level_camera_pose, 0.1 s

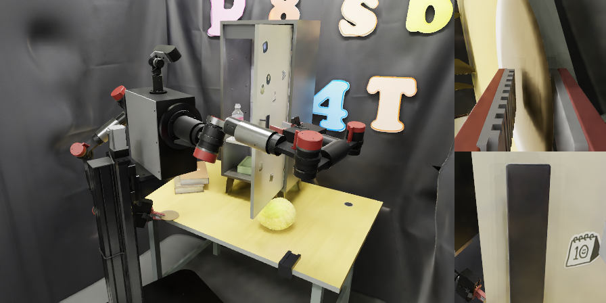R 195 346 1222, -70 -7 71, 71 0 70, 69. L -333 891 1482, 86 40 33, -38 92 -14, 15. Camera 902, 0 34 94, 100 0 0
R549586556430493571571500570069 L417723621586540533462592486015

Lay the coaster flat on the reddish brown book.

R549587556430493571571500570070 L417721620586540533462592486000
